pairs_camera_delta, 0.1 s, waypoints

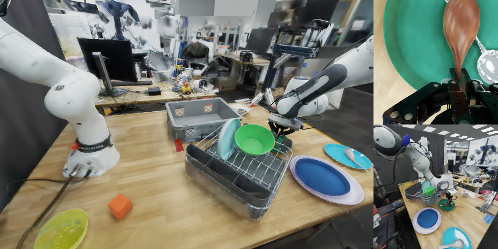R 515 66 852, 7 78 63, -74 -38 55, 9. Camera 536, 2 -84 -55

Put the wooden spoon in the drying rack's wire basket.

position x=+0 y=-10 z=-8 grip=-9
